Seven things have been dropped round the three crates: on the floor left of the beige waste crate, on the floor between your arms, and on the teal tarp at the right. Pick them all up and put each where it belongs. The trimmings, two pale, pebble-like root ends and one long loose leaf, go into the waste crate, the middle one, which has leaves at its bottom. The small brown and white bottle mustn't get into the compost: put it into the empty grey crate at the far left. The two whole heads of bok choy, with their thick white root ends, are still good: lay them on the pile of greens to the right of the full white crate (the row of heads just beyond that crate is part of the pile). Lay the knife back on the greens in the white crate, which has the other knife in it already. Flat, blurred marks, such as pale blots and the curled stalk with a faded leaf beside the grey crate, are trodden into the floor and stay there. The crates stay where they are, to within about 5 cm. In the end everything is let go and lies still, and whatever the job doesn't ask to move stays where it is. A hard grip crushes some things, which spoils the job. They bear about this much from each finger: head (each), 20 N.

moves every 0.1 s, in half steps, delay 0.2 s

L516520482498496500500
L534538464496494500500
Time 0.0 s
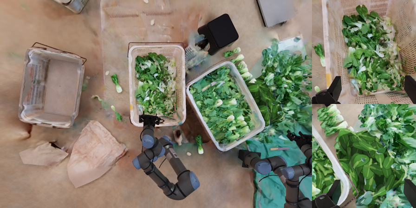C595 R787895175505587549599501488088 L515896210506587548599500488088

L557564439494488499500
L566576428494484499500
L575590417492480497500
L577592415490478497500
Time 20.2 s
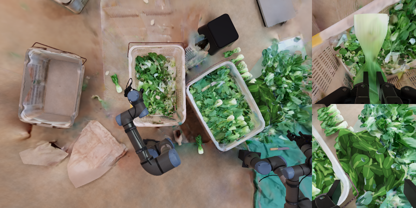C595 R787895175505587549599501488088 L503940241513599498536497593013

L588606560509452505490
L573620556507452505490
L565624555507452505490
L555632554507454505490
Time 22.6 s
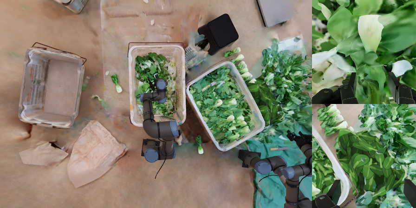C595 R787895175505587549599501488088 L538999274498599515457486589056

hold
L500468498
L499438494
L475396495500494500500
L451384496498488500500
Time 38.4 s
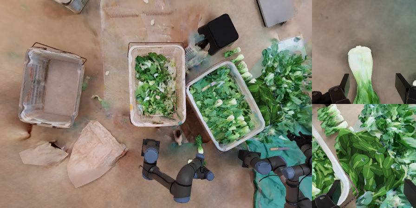C595 R787895175505587549599501488088 L627999071478597507540502591067

L430468575516566512500
L428478575516568512500
L423490579516568514500
L419496582516568514500
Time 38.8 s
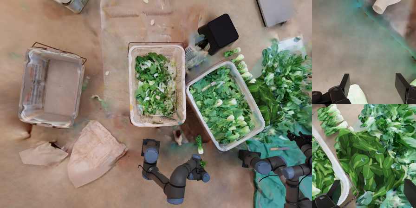C595 R787895175505587549599501488088 L615999085479594526575498566067

L415502582515562510500
L413506583513556507500
L441526563506534503500
L469544546502514504500
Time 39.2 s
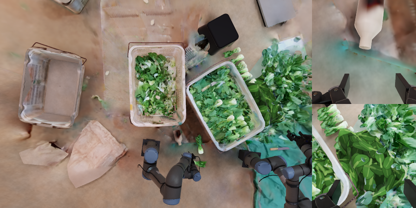C595 R787895175505587549599501488088 L599999099487590542595499531067

L494538521
L495518509
hold
hold
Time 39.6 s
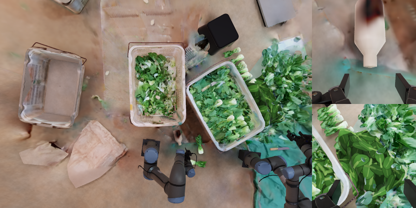C595 R787895175505587549599501488088 L596999105488589544597500526067

L497518508
L496538519
L491562529
L490570533500502500500
L490568531
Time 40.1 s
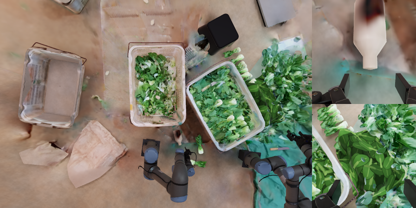C595 R787895175505587549599501488088 L595999107488589544597500525067

L491560529
L493544523
L494534519
L495518509
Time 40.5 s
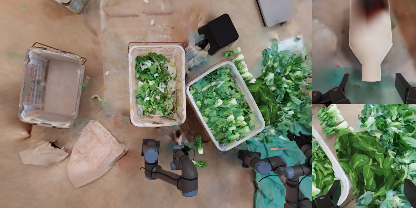C595 R787895175505587549599501488088 L594999113489589544597500525067

L496510504
L500502502500500500460
L500500502500500500460
L500498500500500500460
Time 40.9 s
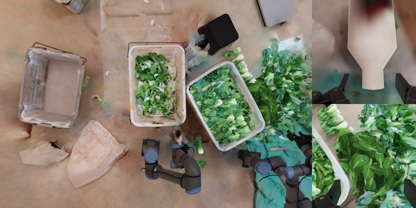C595 R787895175505587549599501488088 L594999114489589544597500525066

L500498500500500500460
L498498500500500500460
L498498500500500500460
L500486496500500500460
